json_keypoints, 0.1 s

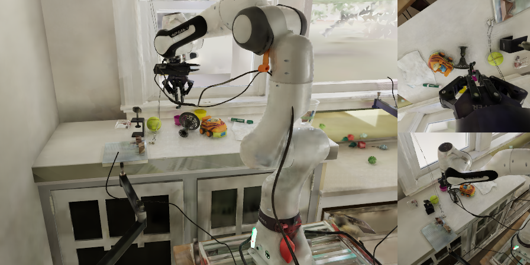R 560 188 147, 15 -10 -98, 47 88 -2, 20. Camera -773 439 523, 91 -23 -36, -24 -97 0
{"arm": {"points": [542.8, 199.0, 264.7, 551.0, 170.0, 146.9, 569.6, 205.0, 146.3]}}

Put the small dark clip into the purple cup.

{"arm": {"points": [564.2, 193.7, 253.5, 597.0, 174.5, 139.2, 602.0, 193.9, 139.2]}}
